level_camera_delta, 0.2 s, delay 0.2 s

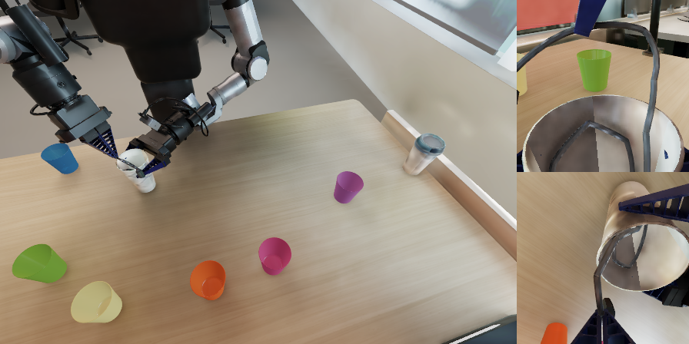R -362 458 431, 27 95 -16, 44 2 90, 4. L -358 537 452, -54 3 -84, -84 0 54, 79. Camera 645, 2 77 64, 100 -2 0

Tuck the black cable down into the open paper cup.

R459491532496481504496 L500500500500500500498
